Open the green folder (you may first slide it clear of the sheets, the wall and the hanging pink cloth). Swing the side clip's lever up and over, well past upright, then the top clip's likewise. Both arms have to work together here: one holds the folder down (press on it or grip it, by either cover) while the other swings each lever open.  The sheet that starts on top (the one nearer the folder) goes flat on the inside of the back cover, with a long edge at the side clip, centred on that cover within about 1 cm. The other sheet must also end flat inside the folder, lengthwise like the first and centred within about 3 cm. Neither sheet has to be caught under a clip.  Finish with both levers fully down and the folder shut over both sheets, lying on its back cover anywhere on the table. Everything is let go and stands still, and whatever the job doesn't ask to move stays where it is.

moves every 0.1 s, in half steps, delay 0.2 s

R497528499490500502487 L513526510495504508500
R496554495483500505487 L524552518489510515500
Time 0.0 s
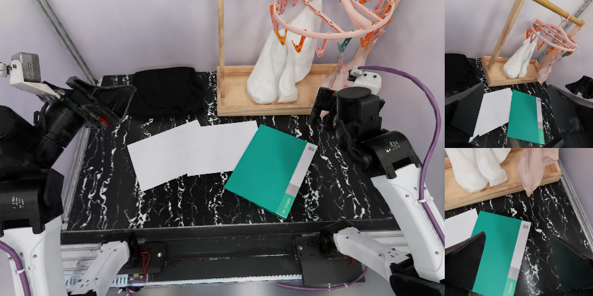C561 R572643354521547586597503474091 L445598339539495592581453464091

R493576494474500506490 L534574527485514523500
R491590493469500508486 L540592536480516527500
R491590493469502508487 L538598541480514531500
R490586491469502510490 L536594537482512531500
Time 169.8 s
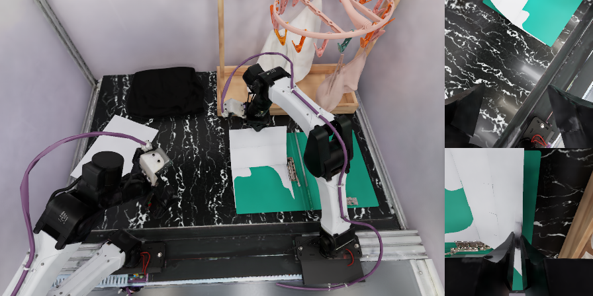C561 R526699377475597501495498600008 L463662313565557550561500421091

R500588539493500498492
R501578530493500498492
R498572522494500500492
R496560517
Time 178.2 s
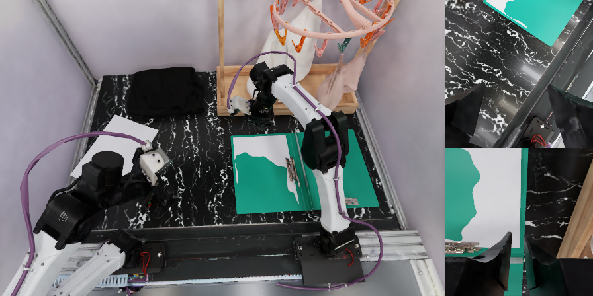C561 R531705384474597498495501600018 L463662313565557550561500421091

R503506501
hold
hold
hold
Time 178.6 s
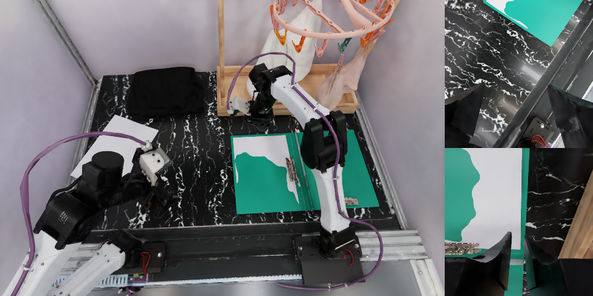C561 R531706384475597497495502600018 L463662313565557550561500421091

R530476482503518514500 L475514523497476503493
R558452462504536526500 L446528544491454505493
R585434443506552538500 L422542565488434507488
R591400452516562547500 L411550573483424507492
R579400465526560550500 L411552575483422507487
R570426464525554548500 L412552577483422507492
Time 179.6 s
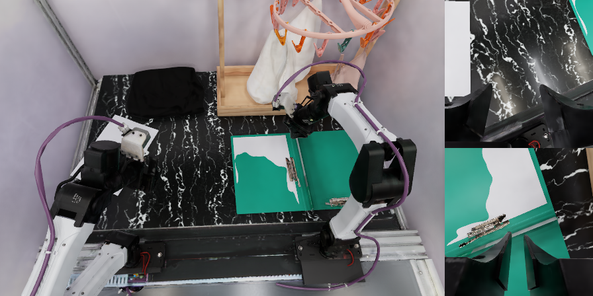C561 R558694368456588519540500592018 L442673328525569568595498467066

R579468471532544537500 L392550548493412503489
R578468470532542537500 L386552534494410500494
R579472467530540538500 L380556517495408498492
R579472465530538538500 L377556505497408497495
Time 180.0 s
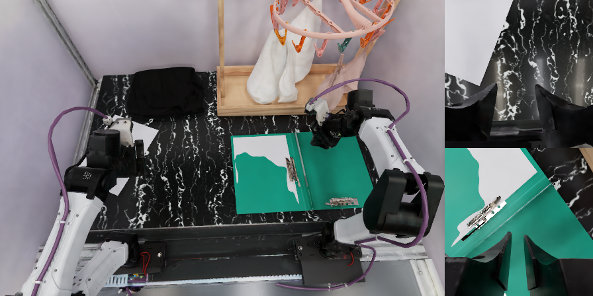C561 R575692361453579540564498577018 L428682337497575566600499506053

R545478478524524529500 L377558499497408497492
R510484492519508521500 L378560496497408497495
R480488504514494514500 L377560494495408498492
R474492506511492511500 L377560494495408498495
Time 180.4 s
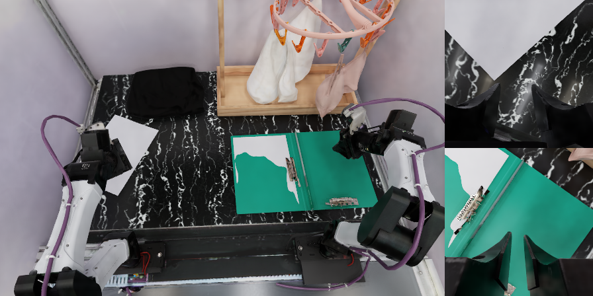C561 R591690356456568559580500559018 L410691337471579554587499549044

R477496502508494510500 L379562491495406498492
R479496502507494508500 L379558491497406499495
R481496501507494506500 L413532497501432504500
R486494501506496504500 L445502508507458508500
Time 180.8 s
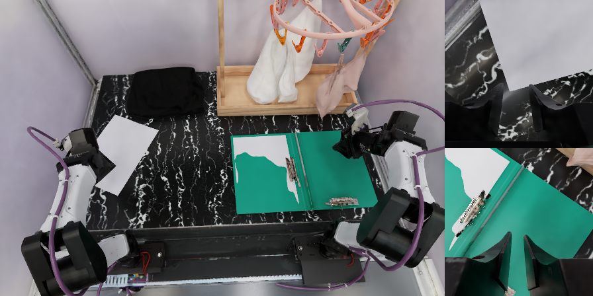C561 R590689356454565560580501560018 L393702334455584531558502581036

R492494501 L473480513510480509500
L482476514510490509500
L487478510505492509500
R502504499 L488480507505494507500
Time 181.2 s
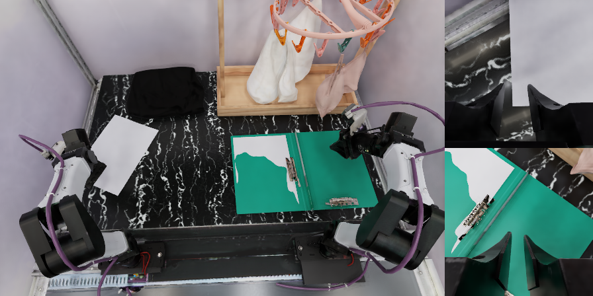C561 R587688357451562561578501562018 L386707333450584520540502592034

R502504499 L489482504503494507500
R502504499 L494488502
R502504499 L497496499
R502504499
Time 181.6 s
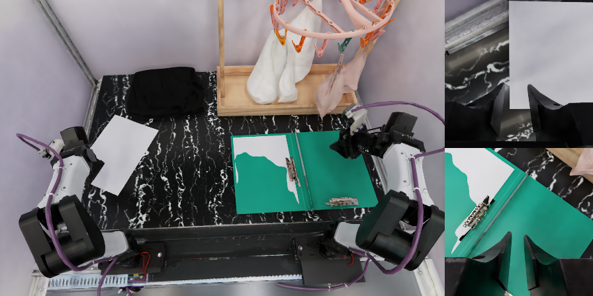C561 R587688357451561561578501562018 L384705335447582520537501593034

R502504499
R502504499 L504500500
R502504499 L504500500
R502504499
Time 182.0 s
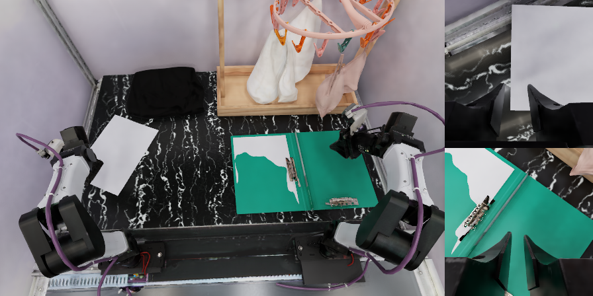C561 R587688357450562561578501562018 L384705335446582519536501593034

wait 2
L485524499497502493500
L467548502494504485500
L453570506492504480500
L460586507493506481500
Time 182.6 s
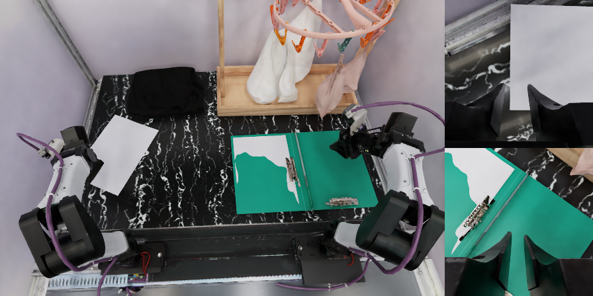C561 R587688357450562561578501562018 L384705335446582520536501593034

L481588512496508484500
L495570515503510490500
L502566510503508492500
L506560498500506494500
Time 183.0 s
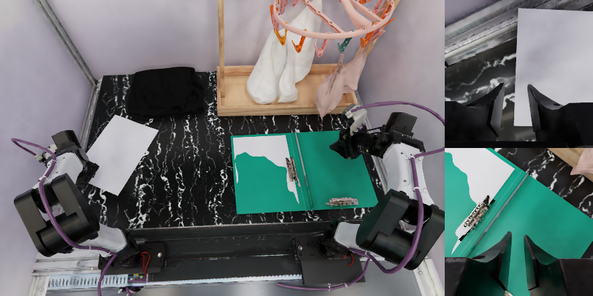C561 R587688357450562561578502562018 L378715335452586515535503594034

L505554496500504494500
L506548493500504494500
L505546492498502494500
L506542489498502494500
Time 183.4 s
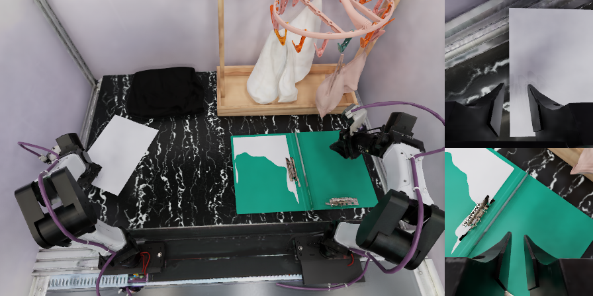C561 R587688357451562561578501562018 L377719337453586518537501593034

L508538486495502493500
L507532484495502493466
L507530484495502493466
L507530484495502493478
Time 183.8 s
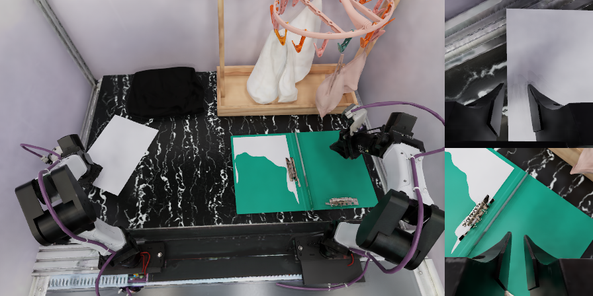C561 R588689357451562561579501562018 L377721337452586519537500593028

L507530484495502493493
L509528486495502493493
L506520489496502495493
L506500489496502495493
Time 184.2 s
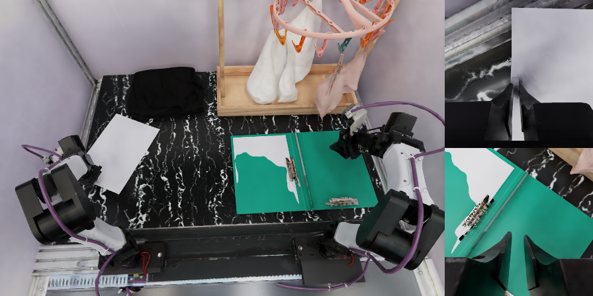C561 R588689357451562561579501562018 L377723337453586519537500593008

L506480489496502495493
L509464490496500495493
L510448494496500495493
L509434496
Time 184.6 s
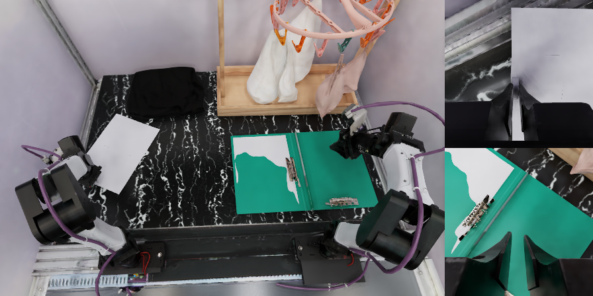C561 R588689357451562561579501562018 L377723337454586519538500593008

L507422506
L502432510
L502448506
L503466503
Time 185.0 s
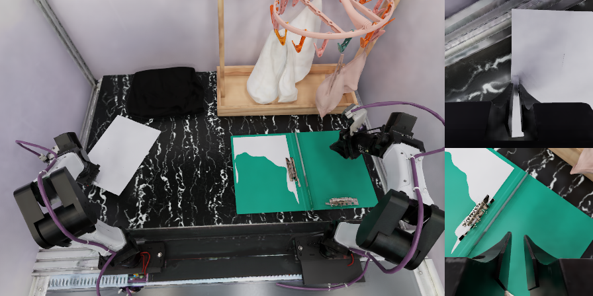C561 R588689357451562561579501562018 L378718336456588517538502592008

L503472503
L500470506
L499470509
L500470511506500504493
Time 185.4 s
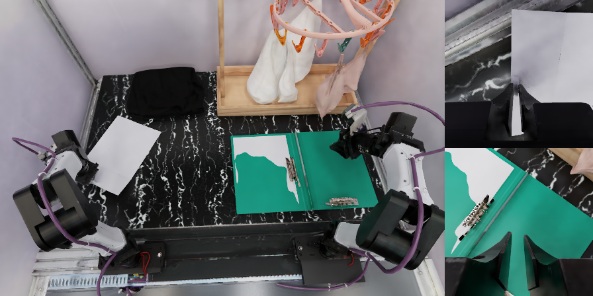C561 R588689357451562561579501562018 L379716335456589515538503592008

L500476511506500504493
L500488506
hold
L499504498
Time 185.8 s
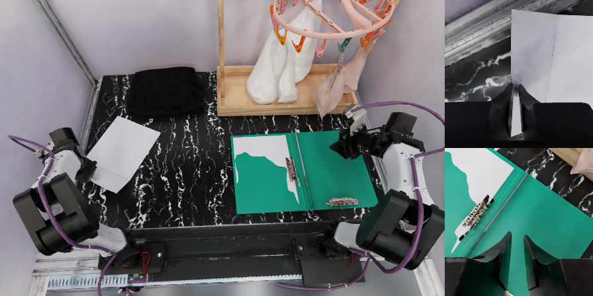C561 R588689357451562561579501562018 L379712337455588518538501592008

L499504498
L499504498
L499504498
L499504498
L499504498
L499504498
L499504498
L499504498
L508462514497504499493
L516418530497508499493
L524378544500512500493
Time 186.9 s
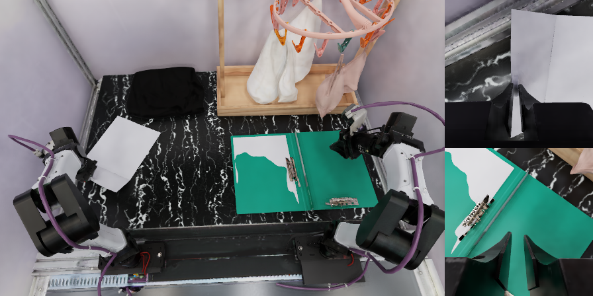C561 R588689357451562561579501562018 L379712337455587518538501592008

L529360547500514500493
L539364530495516498493
L547368516490520495493
L554370511487526494493
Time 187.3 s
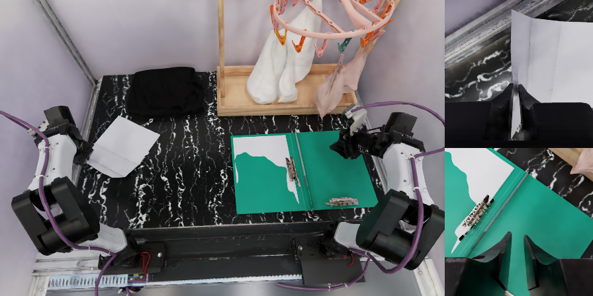C561 R588689357451562561579501562018 L381693347454585525545498589008

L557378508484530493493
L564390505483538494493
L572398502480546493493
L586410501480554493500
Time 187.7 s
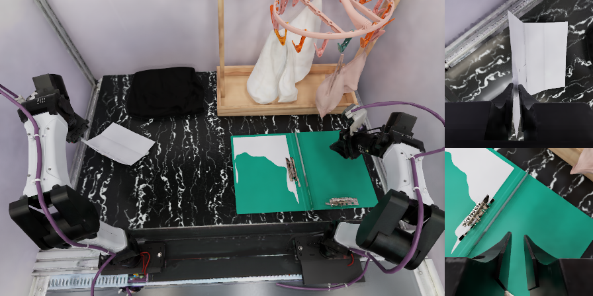C561 R588689357451562561579501562018 L387669354456584532554496584004

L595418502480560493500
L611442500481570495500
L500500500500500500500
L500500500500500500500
